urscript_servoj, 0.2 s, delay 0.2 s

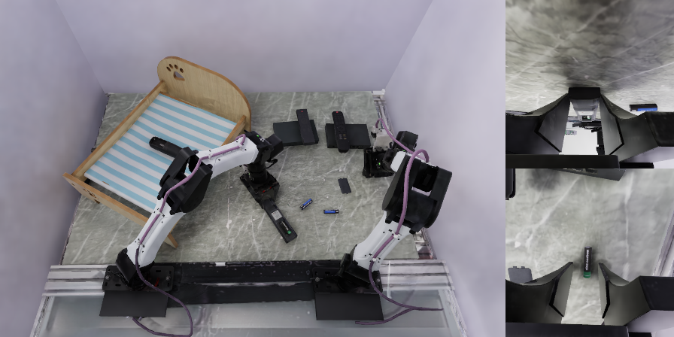R joints -25 106 59 -14 -18 -29, 372 -442 19, 55 8 -83, 14 -99 0, 36. L joints -47 139 112 -66 13 -78, 254 -73 17, -19 -13 -97, 52 -85 1, 41. Camera -168 -15 958, 50 -1 -86, 1 -100 2
servoj([-0.4447, 1.8570, 1.0352, -0.2449, -0.3127, -0.5065]) # right
rq_move(150) # right
servoj([-0.8134, 2.4276, 1.9626, -1.1518, 0.2283, -1.3658]) # left
rq_move(135) # left

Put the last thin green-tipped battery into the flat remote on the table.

servoj([-0.4428, 1.8620, 1.0286, -0.2493, -0.2859, -0.4869]) # right
rq_move(255) # right
rq_move(255) # left
